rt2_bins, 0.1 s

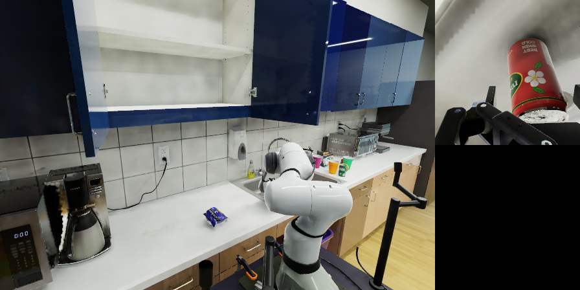R 573 -586 -51, 35 -35 -87, 71 70 1, 87. Camera -344 566 720, 81 -54 -24, -56 -83 0

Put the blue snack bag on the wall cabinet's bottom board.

0 126 134 142 128 128 128 1
